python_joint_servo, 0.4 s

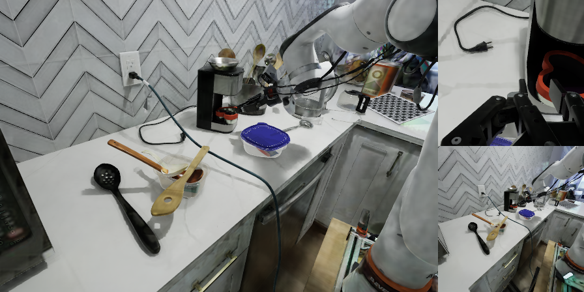R joints -2 6 -35 -126 86 132 62, 591 -268 127, 80 29 -53, 33 -94 -1, 32. Camera 162 513 496, 47 -71 -52, -81 -58 7
arm.servo_j([-0.037, 0.113, -0.604, -2.193, 1.502, 2.301, 1.075])
arm.gripper.move(0.032)

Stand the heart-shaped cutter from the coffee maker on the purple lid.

arm.servo_j([-0.055, 0.280, -0.592, -2.059, 1.520, 2.220, 1.063])
